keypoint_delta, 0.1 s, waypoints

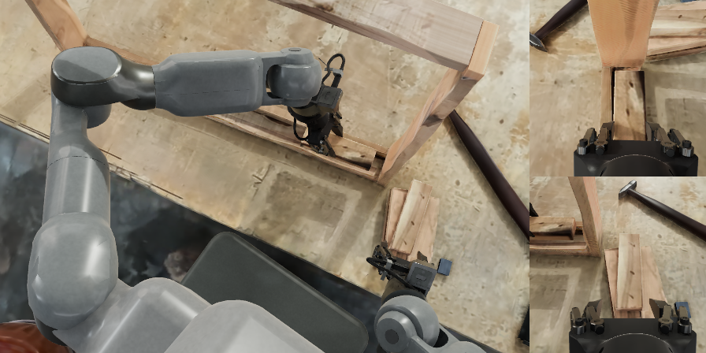R 277 1195 154, 18 84 52, 95 0 -32, 70. L 156 1224 380, 40 90 -16, -36 -1 -93, 45. Camera 1310, 0 97 25, 100 0 0

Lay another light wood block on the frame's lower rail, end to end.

R504499497500500505507501496 L499500501516500541484499456
